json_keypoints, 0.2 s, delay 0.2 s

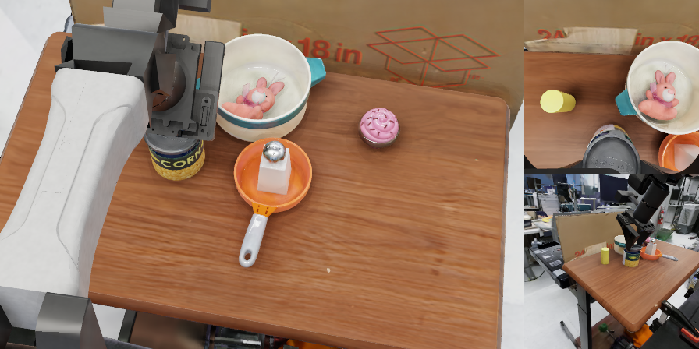R 543 70 79, 49 6 -87, 13 -99 0, 62. Camera 158 -144 798, 44 12 -89, 27 -96 0
{"arm": {"points": [484.8, 62.9, 183.4, 537.8, 110.8, 78.7, 548.6, 29.4, 79.1]}}

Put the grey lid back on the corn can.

{"arm": {"points": [488.6, 63.4, 178.2, 542.2, 106.0, 73.5, 551.5, 35.6, 73.7]}}
